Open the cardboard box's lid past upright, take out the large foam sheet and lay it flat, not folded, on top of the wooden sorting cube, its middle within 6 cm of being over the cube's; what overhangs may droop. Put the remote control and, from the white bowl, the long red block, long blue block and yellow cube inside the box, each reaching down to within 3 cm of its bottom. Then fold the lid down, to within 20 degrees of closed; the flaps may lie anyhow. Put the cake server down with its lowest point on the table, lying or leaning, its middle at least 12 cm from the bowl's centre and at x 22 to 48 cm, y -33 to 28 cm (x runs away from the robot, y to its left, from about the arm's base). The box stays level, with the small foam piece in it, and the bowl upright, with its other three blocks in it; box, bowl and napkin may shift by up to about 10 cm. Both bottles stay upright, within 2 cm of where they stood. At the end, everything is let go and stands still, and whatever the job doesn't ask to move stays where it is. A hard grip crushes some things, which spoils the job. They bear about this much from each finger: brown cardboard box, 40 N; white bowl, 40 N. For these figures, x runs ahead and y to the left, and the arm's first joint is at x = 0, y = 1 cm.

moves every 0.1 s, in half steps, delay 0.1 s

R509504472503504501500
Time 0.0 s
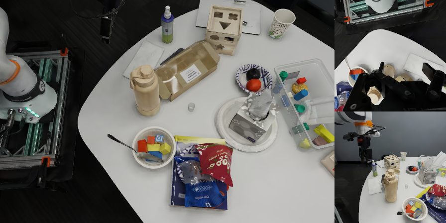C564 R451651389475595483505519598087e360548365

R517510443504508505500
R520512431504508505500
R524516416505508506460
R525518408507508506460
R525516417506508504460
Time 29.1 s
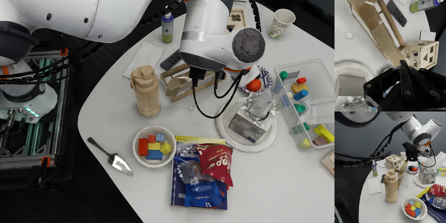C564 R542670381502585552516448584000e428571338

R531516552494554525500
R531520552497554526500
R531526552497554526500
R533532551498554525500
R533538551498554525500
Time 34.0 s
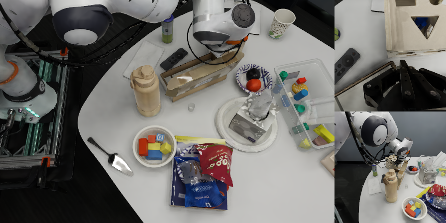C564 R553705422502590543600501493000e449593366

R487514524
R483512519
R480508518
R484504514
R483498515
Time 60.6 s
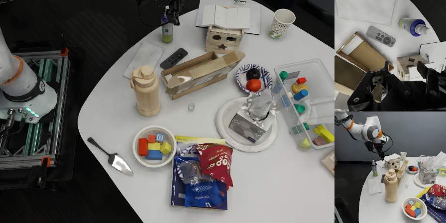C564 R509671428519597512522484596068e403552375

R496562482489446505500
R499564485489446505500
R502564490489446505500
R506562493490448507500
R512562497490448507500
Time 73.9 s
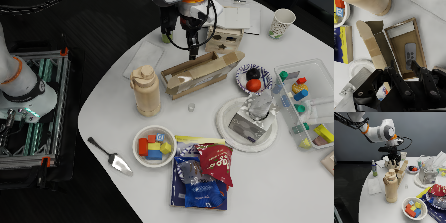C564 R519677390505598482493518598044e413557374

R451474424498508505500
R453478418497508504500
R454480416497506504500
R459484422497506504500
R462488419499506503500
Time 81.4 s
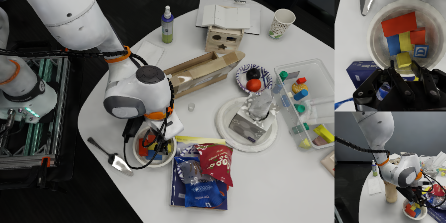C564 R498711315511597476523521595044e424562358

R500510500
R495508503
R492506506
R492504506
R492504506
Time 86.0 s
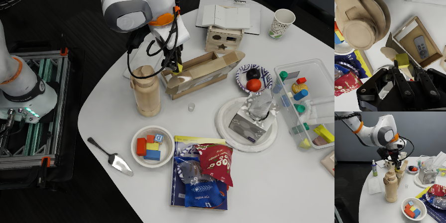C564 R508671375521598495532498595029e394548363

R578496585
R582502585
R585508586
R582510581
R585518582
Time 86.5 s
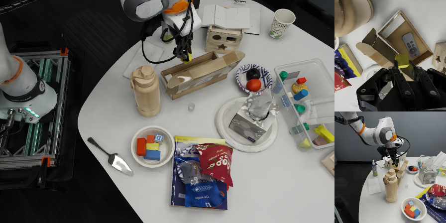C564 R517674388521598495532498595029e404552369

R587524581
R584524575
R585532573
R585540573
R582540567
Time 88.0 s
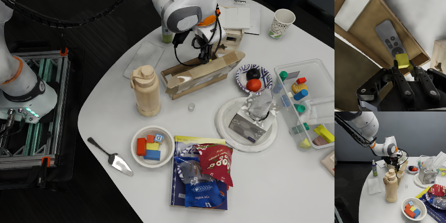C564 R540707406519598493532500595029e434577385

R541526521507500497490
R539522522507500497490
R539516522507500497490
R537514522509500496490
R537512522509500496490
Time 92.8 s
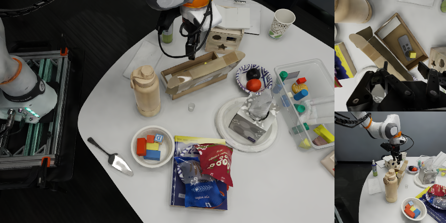C564 R521672389506600498526500597072e411555370

R458490425501494515500
R455494419501494517500
R461496426501496515500
R462500423501496515500
R463504420499494516500
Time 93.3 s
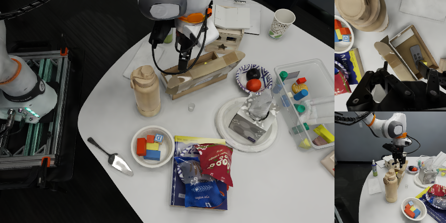C564 R512672376496600499520502598072e407553366

R465506426501494515500
R466510423501496515500
R464512420499496516500
R469512424499496516500
R470516421499496516500
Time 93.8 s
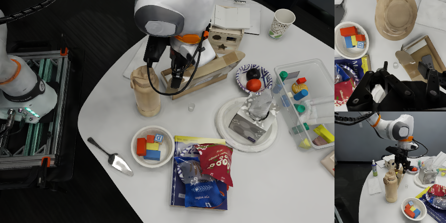C564 R504674363486599499515503599072e407553364

R470522417499494516500
R474524422499494516500
R476530416497494517500
R477536414497494517500
R481536418495496518500
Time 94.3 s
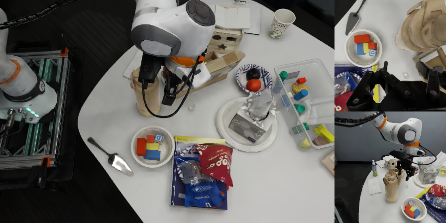C564 R496678350477597500510502599072e408553361

R482540414495494518500
R482542409493494519500
R486538414492494517500
R488540408493492519500
R489542406491492519500
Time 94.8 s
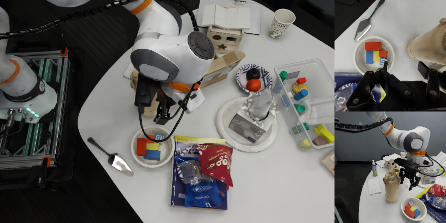C564 R489686338468595501506501600072e413556359

R493540410491492519500
R492548409491492519500
R494552412491492519500
R495550414491492518500
R503536430491494513500
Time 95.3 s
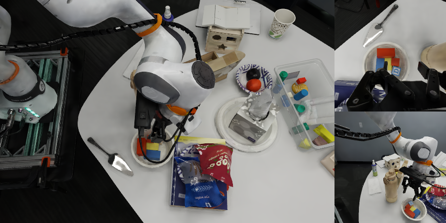C564 R483695326459591500501501600072e420560357

R506534442490494511500
R508530452490496511500
R510530456491496509500
R510530456491496509500
R513526456490496507500
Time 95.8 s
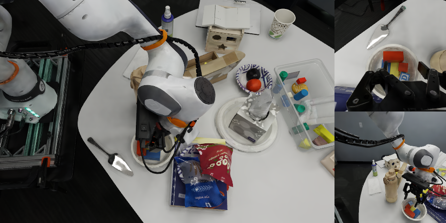C564 R481701322454589499498500600072e425564356

R514524458490496507500
R516518459491498504500
R517512461490498502500
R520508462490498502500
R518504467490498502500
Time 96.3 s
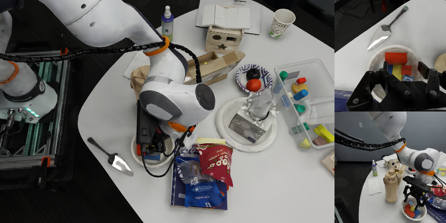C564 R479705320451587499497500600072e428566355

R514504469489498501500
R509502472489498501500
R505502473489498501500
R505502473489498501500
R506502475491498500500
R508502474491500500500
R510502475491500500500
R510500475491500500500
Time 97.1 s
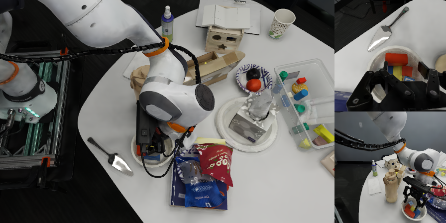C564 R479705320451587498497500600072e428566355

R510500475491500500500
R510502475491500500500
R513502481493500499500
R512502488494502501500
R508504494
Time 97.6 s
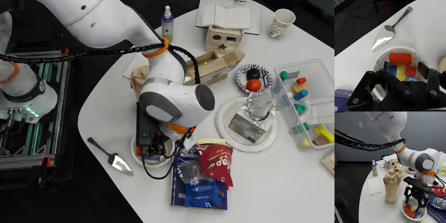C564 R479705317451587495496503600072e428567355

R505504497
hold
hold
hold
R497496504
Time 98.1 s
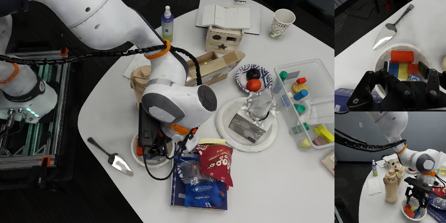C564 R480706316451587494497505600072e430568355

R497496504
R497496504
R497496504
R497496504
R497496504
R496496502
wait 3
R502506499498502501500
R503516496497506504500
R498526496497506504500
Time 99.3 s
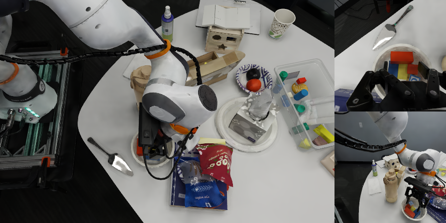C564 R480706317450587494497505600072e430568355

R494536496
R494534496
R494534496
R497532495
R497532495
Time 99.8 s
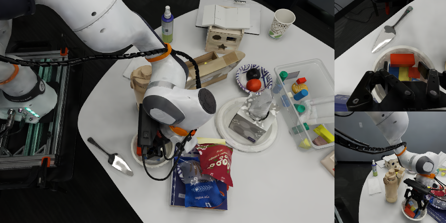C564 R478709317448585494499506600072e432570355

R500528496
R502524495
R503520496
R505518496
R505518497
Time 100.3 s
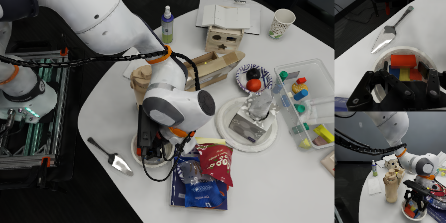C564 R477710316447585494499506600072e433570355

R498516501
R491512504
R487508506
R488502508
R490500507
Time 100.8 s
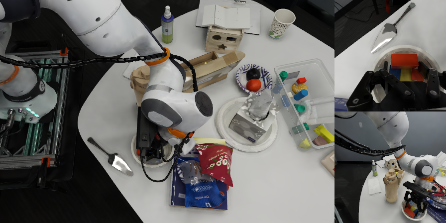C564 R477713316448585494499507600072e433571355

R494498507
R496496506502502499464
R496496506502502499464
R496496506502502499467
R496496506502502499477
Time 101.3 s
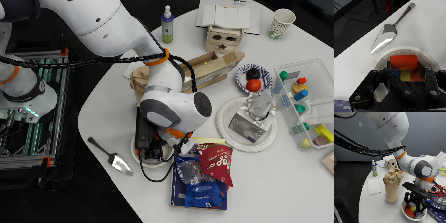C564 R476713316448585494499507600058e433571355

R496496506502500499479
R496496506502500499479
R496496506502500499479
R498496505
R500496504
R502498504
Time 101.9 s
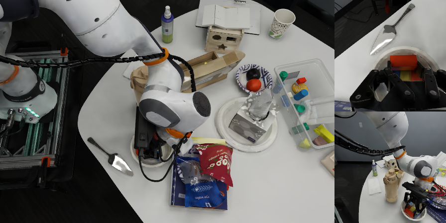C564 R476713317448585494499507600057e433570355

hold
hold
hold
R502482504
R502462504
R512424507500502496490
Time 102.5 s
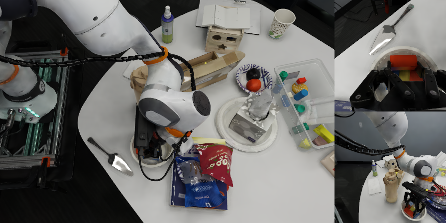C564 R476712317449586494499506600057e431569355

R521390512499502494490
R530370530496506491490
R536364547493508486490
R536380567491508485490
R533396580489508485490
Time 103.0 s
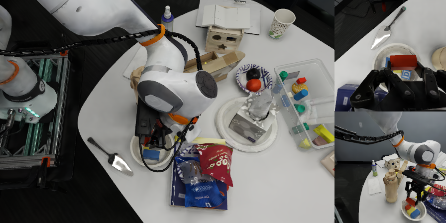C564 R483694322457590496503506600057e422561356

R530416588490508487490
R529426590490508487490
R528440584490508489490
R528450578490506489490
R521462563489506492490
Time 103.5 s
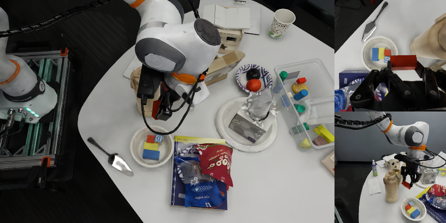C564 R492679339468595494509509599057e411555360

R524468561489506492490
R528472564489506492490
R529476557491506491490
R535478561490506489490
R541480565490506487490
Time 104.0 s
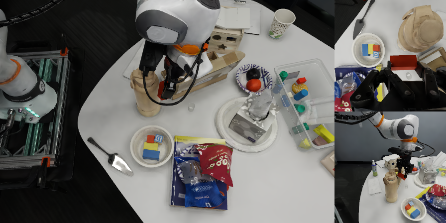C564 R497673353475596493514511598057e407553363

R541482560490504487490
R546486565490504487490
R549488567488506488490
R546492560488506488490
R549498563488504488490
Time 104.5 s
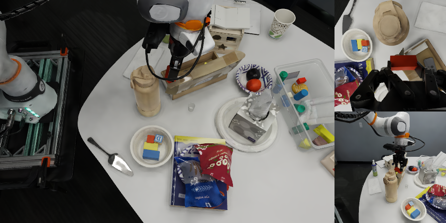C564 R503670368483598491519512598057e406552365

R555506565487504486490
R554510559488504488490
R558520561486506489490
R561528564486506489490
R559532560486504489490
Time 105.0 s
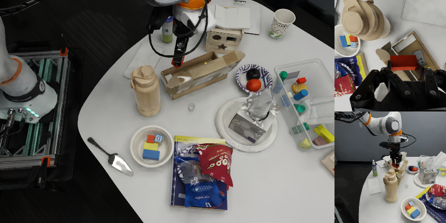C564 R509669382492599489524513596057e407553369

R562544561488504488490
R564552561488506488490
R561552555488506488490
R561564549486504489490
R561576544485504487490
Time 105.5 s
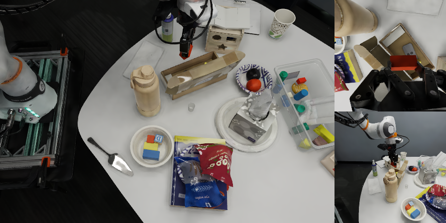C564 R516675394499599486528513595057e413557374

R557576537488504488490
R552588526488504488490
R550596516487506486490
R544590508488504488490
R539594499487502491490
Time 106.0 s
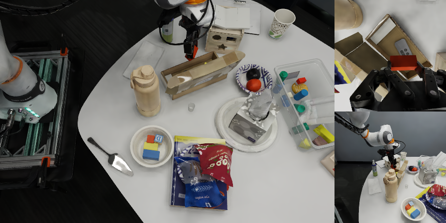C564 R522688401507598483533514593057e421563380

R535598490489502494490
R533580486489500496490
R533574485489500496490
R530566484490498498490
R528564485490498498490e542544514
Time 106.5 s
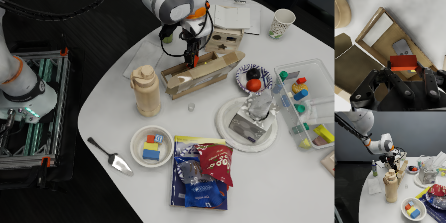C564 R525702401509598482535514592057e427569383

R527564483492498497490
R526554485492498497490
R524550486493498499490
R522544490494498501490
R523542492494498501490
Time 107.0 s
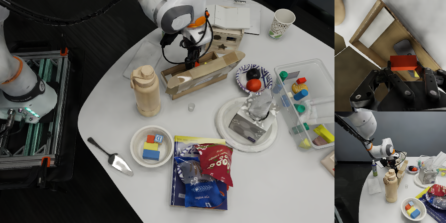C564 R526710399510598480536515592057e431573384

R521540492496498500490
R519534493495498498490
R517528494496498500490
R517524494494496501490
R517520494494496501490
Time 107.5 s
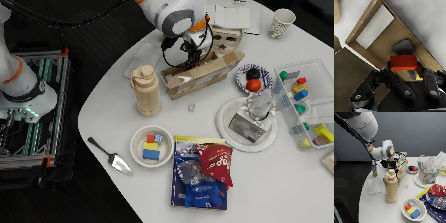C564 R526713398510598481536515592057e433575384

R515518495494496501490
R510520493494496501490
R504518494
R497514493
R493508494
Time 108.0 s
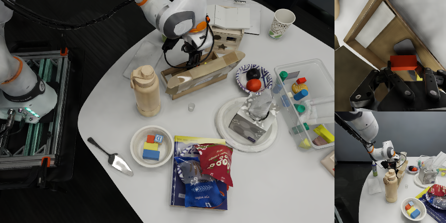C564 R527715398510597479534516592057e434576385

R496504495497500499514
R496504495497500499510
R496504495497500499510
R496504495
R496504495
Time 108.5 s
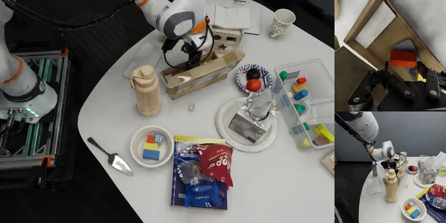C564 R527715398510597479535517592068e434576385

R496504495
R495504498
R495504498
R497502499
hold
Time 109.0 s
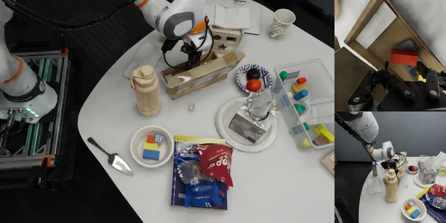C564 R527716397510597478535517592068e434576385

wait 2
R494480501
R486460504
R483422510
R478388515501504502500
R470356507501520502500
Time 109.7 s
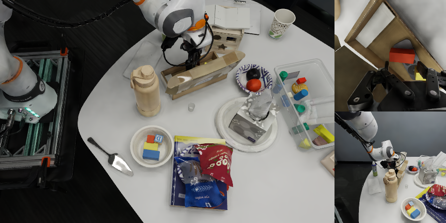C564 R527712399512597478534516592068e432574385

R462338498503534501500
R451338476504544500506
R443346454505550502506
R435370433506550504505
R434390421508548503500
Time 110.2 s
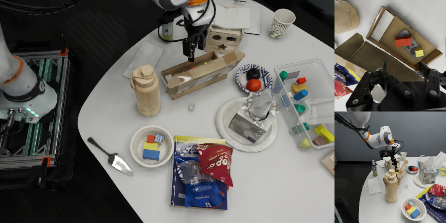C564 R525685396510597476554515583074e420562380

R434416421508544503500
R435434422508540503500
R442450437508532503500
R443458436508530503500
R445464431508532503500
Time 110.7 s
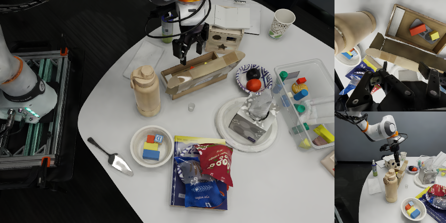C564 R518671380507597476573512567074e409554372

R449468438508530503500
R449472433508530503500
R447474430508532503500
R450478435508528503500
R450482431508530503500
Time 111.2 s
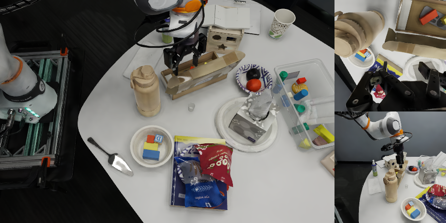C564 R512667366504597476585510552074e403551367

R448488427507530501500
R450490435507528501500
R449496433509528500500
R450500431508530498500
R457502436508528498500
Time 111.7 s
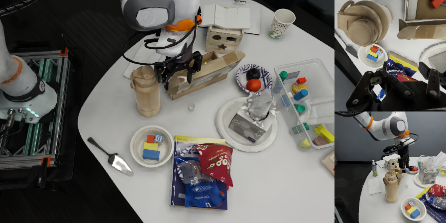C564 R506668351499598478593509535074e399550362

R459510435507528497500
R460516435507530497500
R464516442507528497500
R463524440506528495500
R464528437506530495500
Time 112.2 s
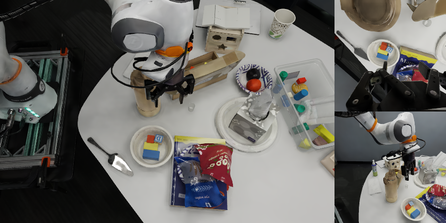C564 R499672337496598480598507517074e397549359

R467528445506528495500
R467536445506526495500
R472546445506528495500
R475546452507526497500
R478558453505520497500
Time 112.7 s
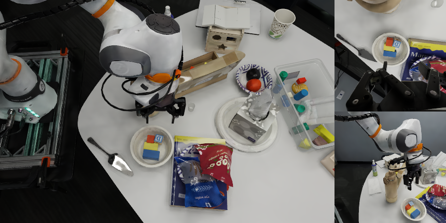C564 R492679325496598482600505500074e397550357

R482566453505516497500
R485564458505512497500
R487572462504508500500
R489574468
R491572471
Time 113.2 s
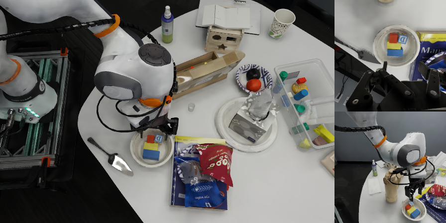C564 R488691317495598483600503491074e404552357

R497550479
R501544484
R504538489
R505536491
R506534493
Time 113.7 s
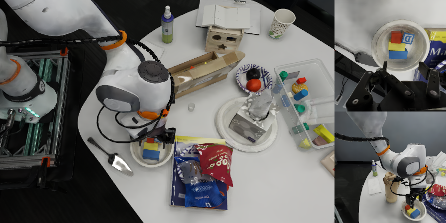C564 R486701314494598483599504490074e412555357

R505530496
R505526497505496497500
R507520497505496497500
R505512497
R506506499
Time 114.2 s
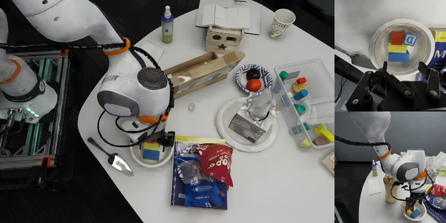C564 R486706313495598482600503491074e416557358

R501502502
R498500505
R494500507
R493498508
R494498507
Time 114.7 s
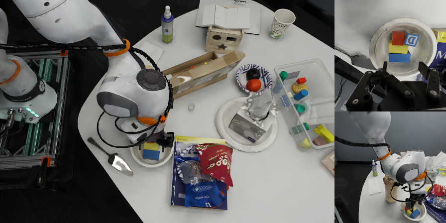C564 R485707313495598483600503491074e417558358

R498496505
R500494504
R502492504
R502492504
R502492504
R502492504
R502492504
